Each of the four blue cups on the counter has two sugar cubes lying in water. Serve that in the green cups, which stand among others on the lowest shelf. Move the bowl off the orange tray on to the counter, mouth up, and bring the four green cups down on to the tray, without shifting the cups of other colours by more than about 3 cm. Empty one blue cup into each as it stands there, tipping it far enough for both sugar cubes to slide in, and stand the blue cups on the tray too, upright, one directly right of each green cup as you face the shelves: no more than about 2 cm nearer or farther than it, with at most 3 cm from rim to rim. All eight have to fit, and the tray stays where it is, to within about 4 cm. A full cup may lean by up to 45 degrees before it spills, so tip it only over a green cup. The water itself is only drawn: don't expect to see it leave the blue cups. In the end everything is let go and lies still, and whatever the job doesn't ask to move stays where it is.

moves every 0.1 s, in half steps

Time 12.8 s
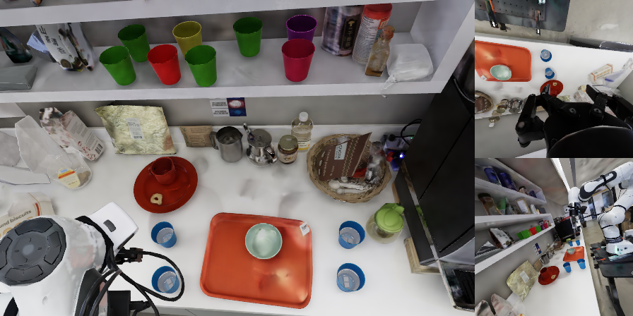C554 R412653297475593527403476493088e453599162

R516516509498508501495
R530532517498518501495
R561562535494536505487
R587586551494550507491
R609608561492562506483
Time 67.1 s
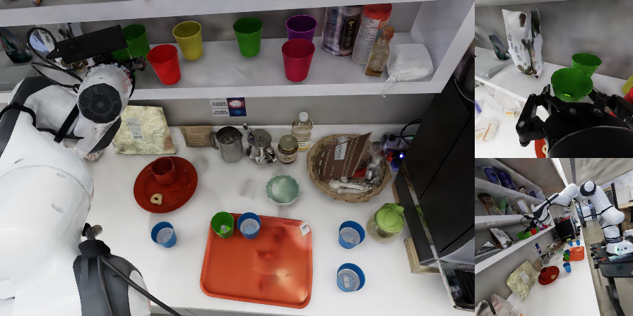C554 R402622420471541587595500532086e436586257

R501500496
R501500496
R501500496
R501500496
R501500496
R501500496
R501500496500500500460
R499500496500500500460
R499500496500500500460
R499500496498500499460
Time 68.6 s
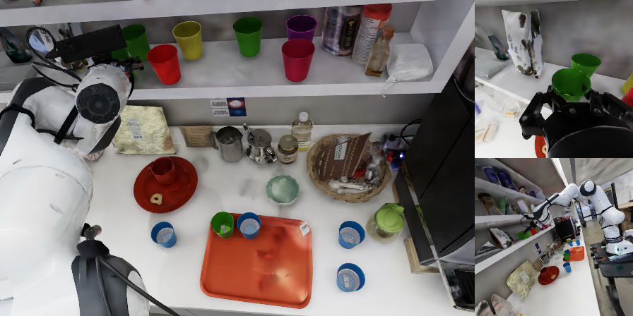C554 R401622420472541587595500531068e436585257

R501502496
hold
hold
hold
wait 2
R501486488
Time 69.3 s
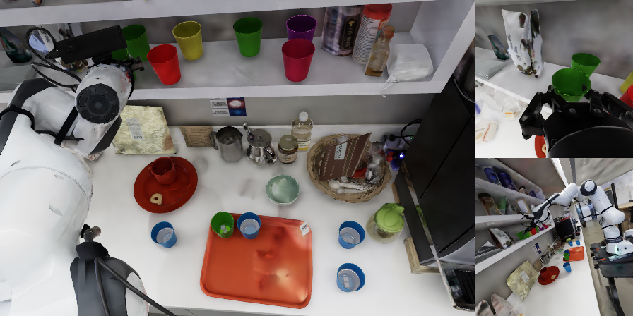C554 R402622419472541587595500531068e436585256

R505470476
R519470435500496500490
R530474396499492502490
R540484364500474500490
R543488346502456499490
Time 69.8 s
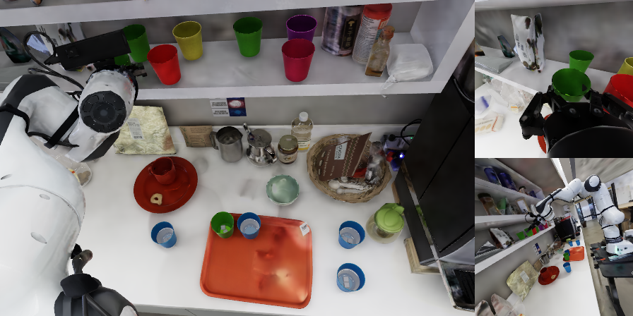C554 R405620410469542585594502533068e438581248

R537486359505452497490
R533484380507456498490
R517488422507470498490
R502494457505484497490
R494496484505492497490
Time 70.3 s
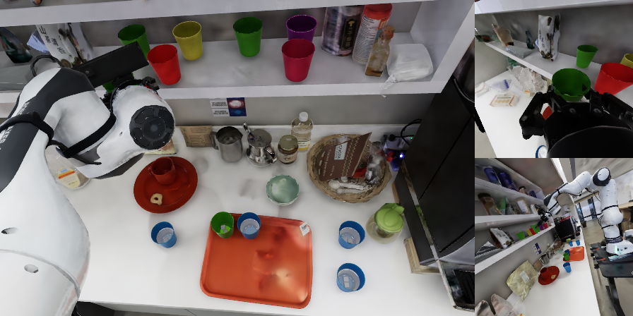C554 R412619389450543575584502555068e443576228

R492496500507496498490
R492494506507496498490
R493492508507498498490
R495490509506498500490
R497490510
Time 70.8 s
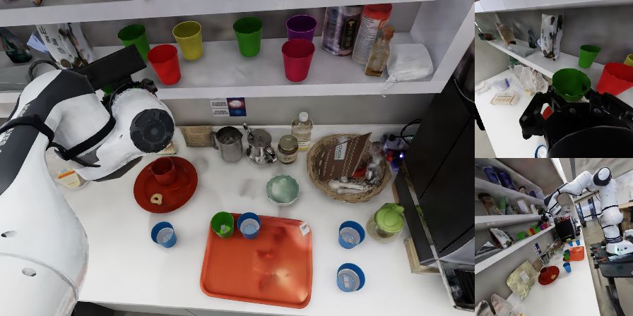C554 R411619388449542575583501556068e443576227

R502492509
R502492509
R502496509
R500498506
R500502506
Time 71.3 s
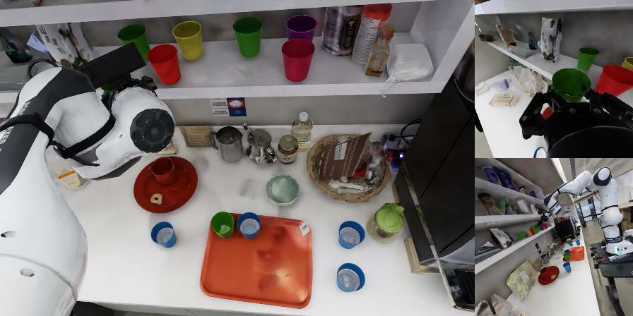C554 R411618389449541576583500556068e442576227

R500504506
R499504504
R499504504
hold
hold
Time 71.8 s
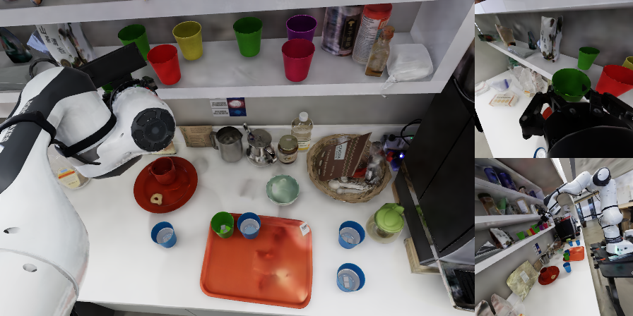C554 R411618390449541575583500556068e442576228

hold
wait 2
R515514490
R529530479
R557562461501504498490
R580586442
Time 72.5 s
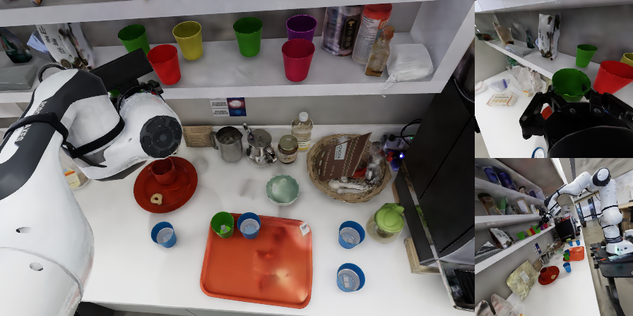C554 R415623389450540577584500555067e443576228

R602606422498504499490
R611614407498504499490
R615616398
R613616393500502500490
R609614392500502500490
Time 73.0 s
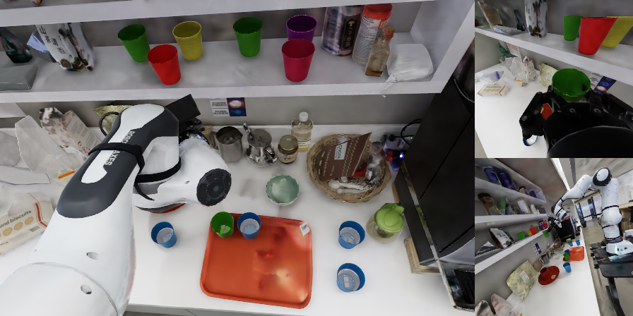C554 R437645378453542578586499552067e445576224

R606614394499504502490
R604614395
R601614396501504502490
R603614399
R600616402501504502490
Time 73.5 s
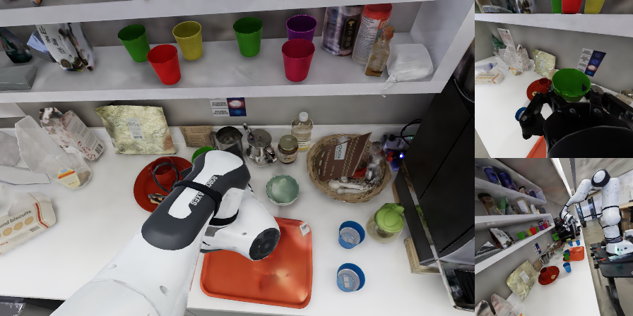C554 R459667362456542580588499548067e449576222

R600618407
R601622413501504502490
R602626415
R601630417499504502490
R599634419
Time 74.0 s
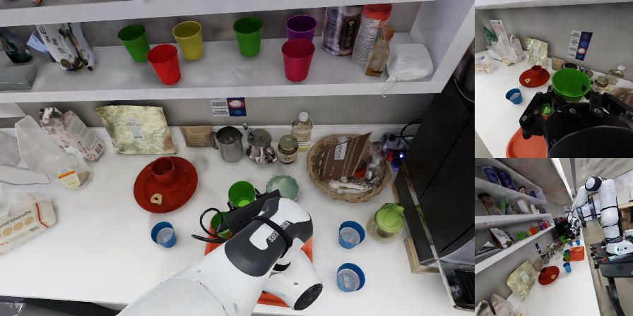C554 R478686348460540582589498545067e454577228

R596636420497502503490
R576638433
R560642445495498503490
R533640466493494502490
R516636482495494503490
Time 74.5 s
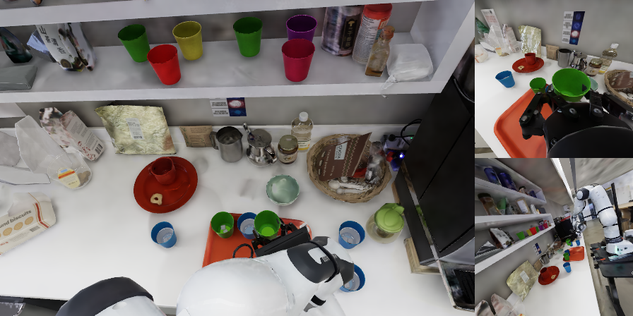C554 R494709336463540584591499541067e465583245

R504632493496496501490
R499630498
R497626497
R495624496
R495606496
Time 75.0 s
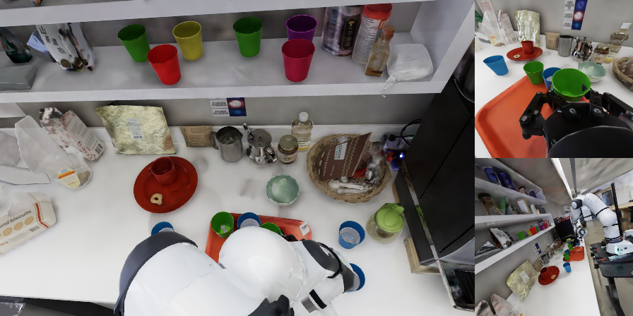C554 R495733336462541583591498542067e474596264

R495590496
R495568496
R495548496
R493528496
R493514496
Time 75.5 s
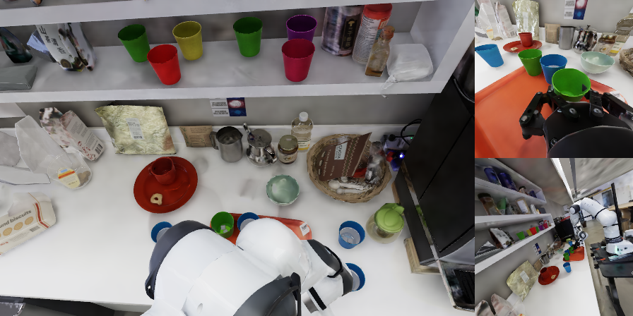C554 R496744336462541583591498542067e479605272

R492504493
R492500493
R490500491
R490500491
R490500491
R490500491
R492500491
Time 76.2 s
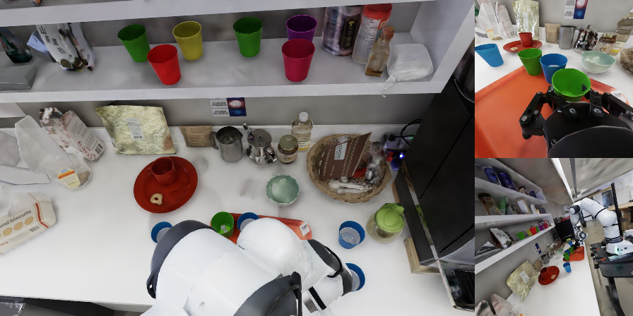C554 R495745336462541583591499542067e479606272

R494500492
R495500494
R495500494
R497500497
R497500497
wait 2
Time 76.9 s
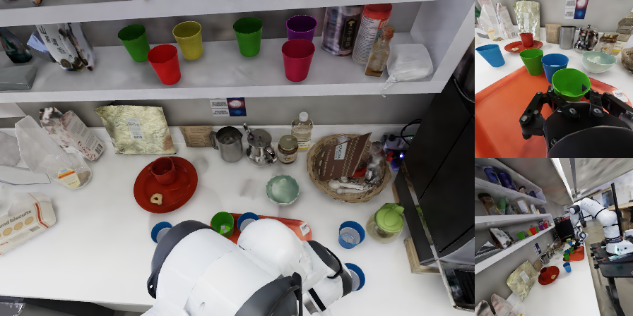C554 R495745336461541583590499543067e479606272

hold
hold
R501500498499500502514
R501500498499500502514
R500500500499500502514
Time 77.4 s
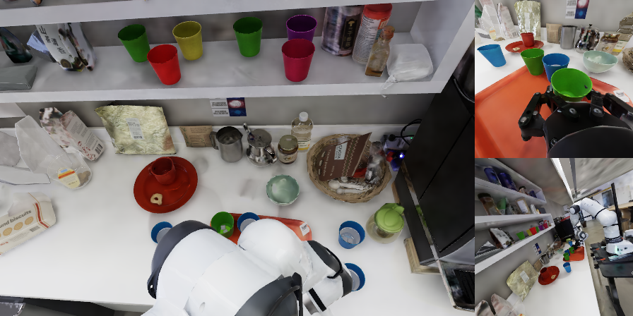C554 R494745335460541582590500543077e479606272

R502498501500500500509
R503498503
R505498506
R505498506
R505498506
R503498505
R503498503
hold
R508486486
R515474469
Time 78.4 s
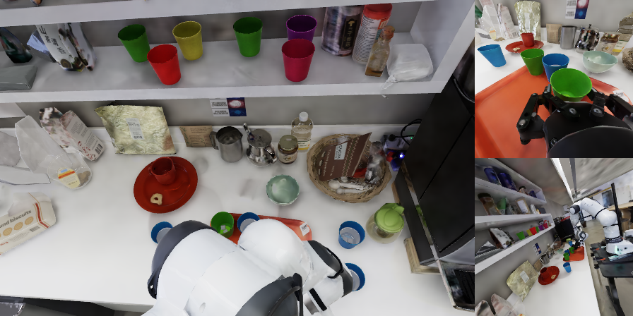C554 R495744335460541582590500544081e479605271

R530450442
R542428421
R556402408
R564382408502504501500
R575368414500506500500
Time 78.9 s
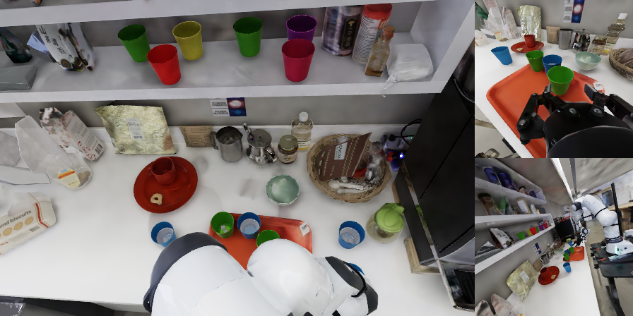C554 R506733321460543581590500544081e480597261

R583362422500506500500
R595374424498508499506
R604392422498508499506
R616424417496508499505
R627452416496506499500
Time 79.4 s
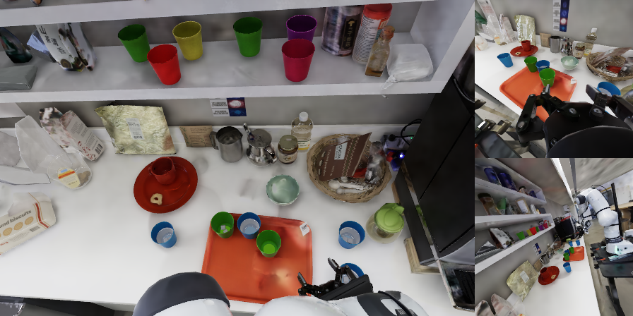C554 R527713306465546582592499539087e479588245

R632488418496504501500
R636520421494502500500
R627570431493500502500
R617610443493498502500
R593636461493496504500
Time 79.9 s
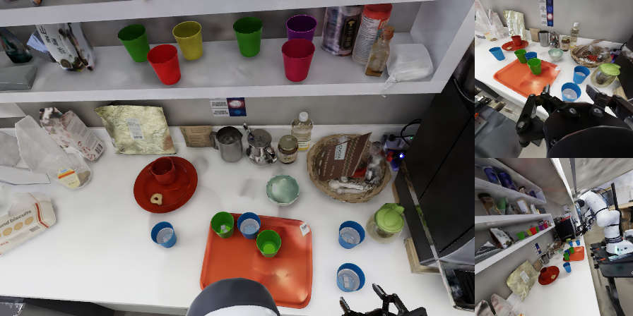C554 R551716290471549582594500534087e490595245

R573646480495494503500
R552626499500494500500
R540602507502494499500
R528562512505496497500
R519532514507496496500
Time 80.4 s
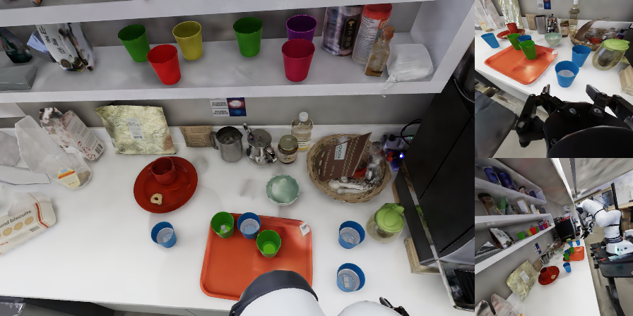C554 R559735287468553579594503535087e503610252

R513510514507498496500
R509502513507498496500
R507502512507498496500
R503502511507498496500
R502506509507500498500
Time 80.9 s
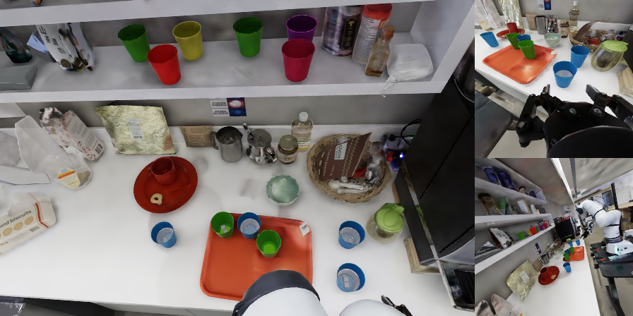C554 R560735288469551580593501536087e503611252

R500508506
R501508502
R501504502
hold
hold
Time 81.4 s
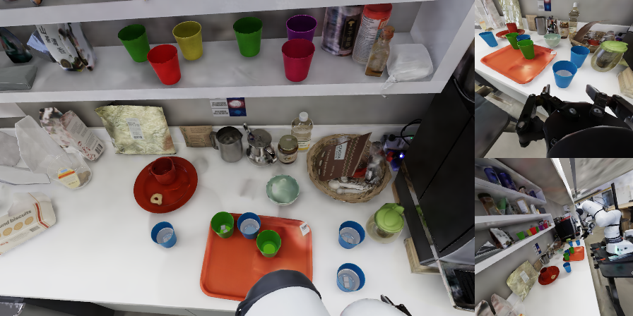C554 R560736288469550581593500536087e504613253

R500496500
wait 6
R491504516
R485512531
R476524553
R472534567
R468546572
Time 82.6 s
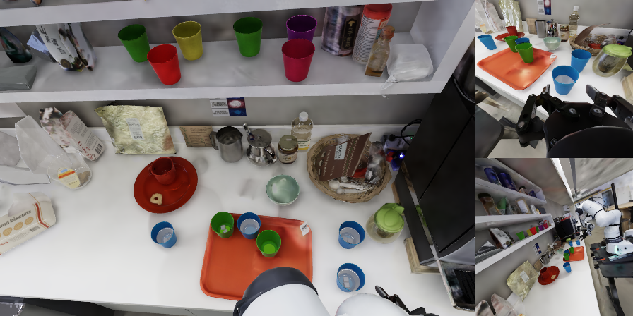C554 R558737296468547582593500536087e504613254

R466552573492500498500
R471550562492500498500
R477546550492500498500
R488536528492502498500
R497526510493502496500
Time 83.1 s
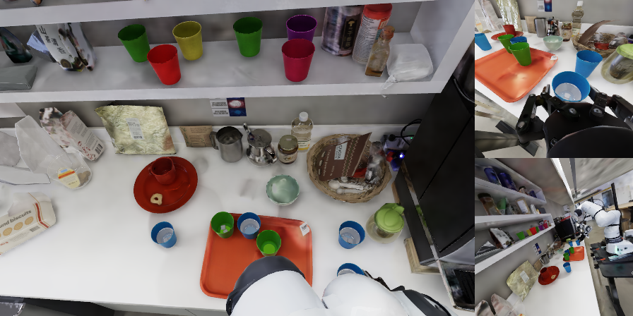C554 R552743307467547582593501537087e503615258

R502520499493502496500
R503518497493502496500
R503516497493502496500
R503516497493502496500
R501514498
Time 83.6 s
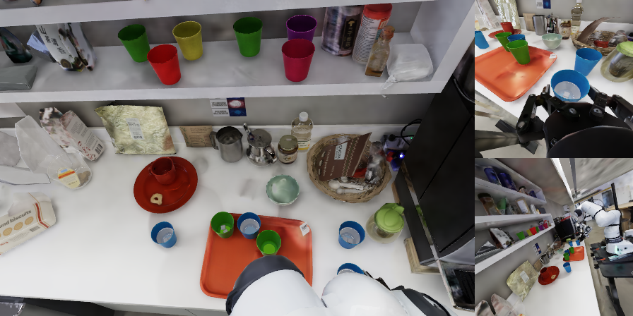C554 R553744307468549581593500536087e502615259

R498510499
R496508499
R498504499
hold
R501498496
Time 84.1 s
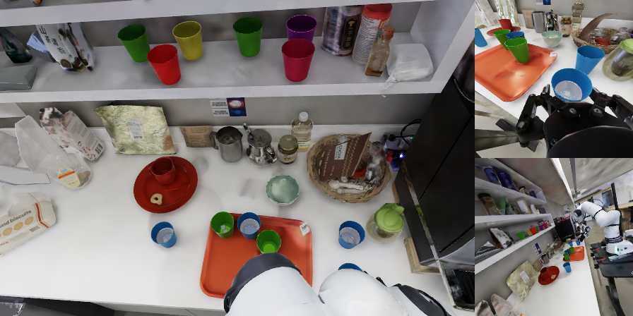C554 R553745307469551580593500536087e502615260

R501498496
hold
hold
hold
hold
R498498501502500501460
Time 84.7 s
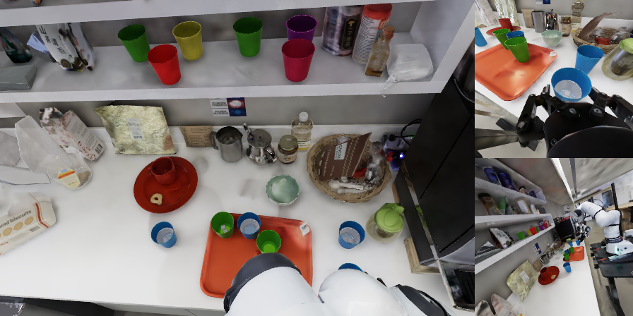C554 R553745307469551580593500536087e502615260

R500498500502500501460
R500498500502500501460
R500498500502500501460
R500498500502500501460
R500498500502500501460
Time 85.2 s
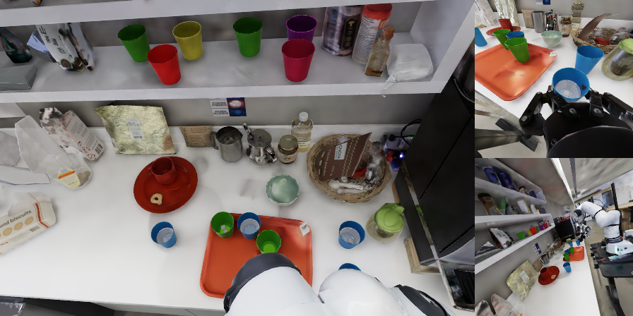C554 R553745307469551580593500536068e501615260

R500478500502500501460
R500456500
R498416501
R495378503
R471352514499496502490
R447340524499492504490
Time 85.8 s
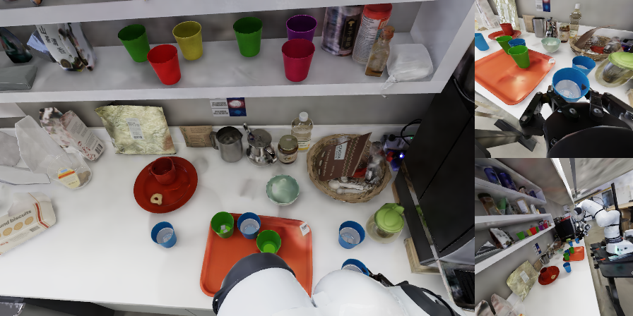C554 R554733308469550581593498537068e497608258

R408366544498486506490
R381400559496482505490
R361440568493480504490
R354468570491480502490
R361480568491480502490
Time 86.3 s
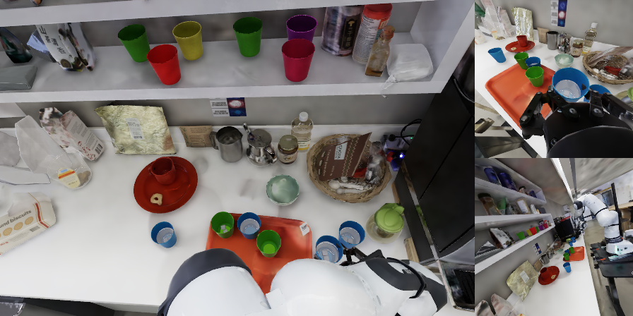C554 R533720321459549577588499548068e484596256

R373482563492480500490
R405480547494486500490
R432478534494490498490
R464476516
R486478504
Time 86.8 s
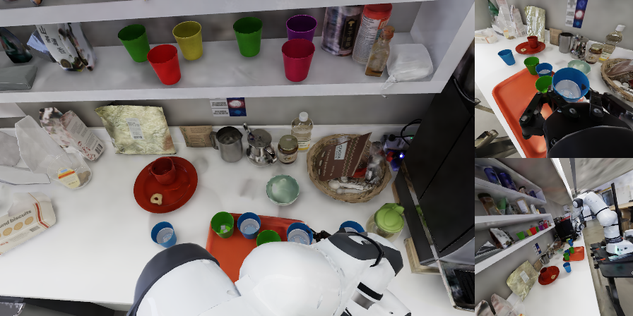C554 R516720330452550572583499556068e478593257

R498478499
R503480497
R502482499
R502482499
R501482498
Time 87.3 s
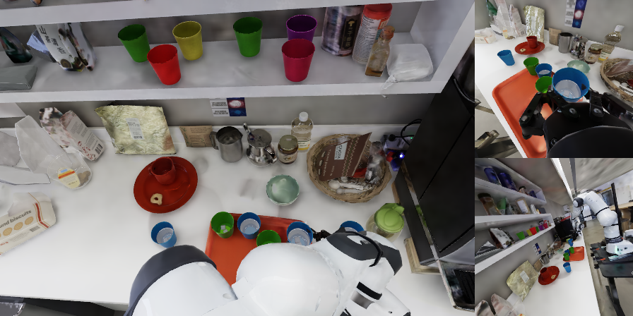C554 R517718330453551572583499555068e477592256

R499486498
R499492498
hold
R501504496
R501506498
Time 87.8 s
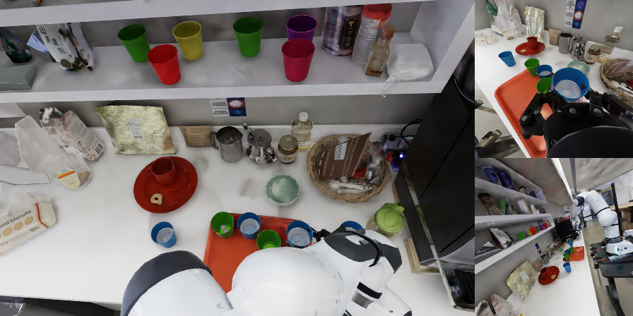C554 R516716329453551572584500555068e476590254

R502506501
R501504502
R501504502
R501504502
R501504502
R502504501
R502504501
R490504520507494492490
R477504537513488483490
R461504562523478471490
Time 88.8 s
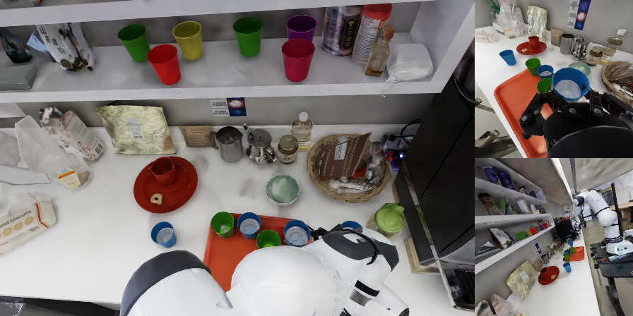C554 R514716331451551571581496558067e476590254

R451504581530474463490
R450504583539468451490
R455506576544464442490
R469508549553458432490
R481510528559454426490
